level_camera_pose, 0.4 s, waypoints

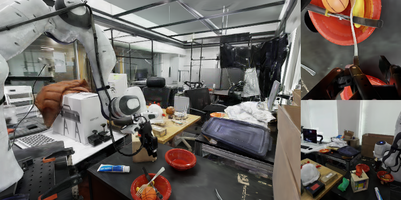R 7 410 656, 28 94 -20, -54 32 78, 38. Camera 551, 0 20 98, 100 1 0
R502602414528594480446532578038

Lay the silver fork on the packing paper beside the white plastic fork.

R506602412532592478441538572038
